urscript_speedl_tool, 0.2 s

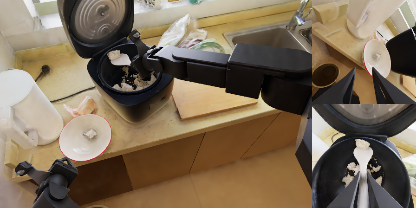R -74 572 554, -60 63 49, 64 1 77, 16. L -285 670 226, -21 62 75, 60 -53 60, 40. Camera 773, 0 83 56, 100 0 0

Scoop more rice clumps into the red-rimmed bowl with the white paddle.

speedl(in_tool([0.034, -0.003, -0.054, 0.00, 0.46, -0.02]), a=5) # right
rq_move(255) # right
speedl(in_tool([0.000, 0.000, 0.000, 0.00, 0.00, 0.00]), a=5) # left
rq_move(152) # left
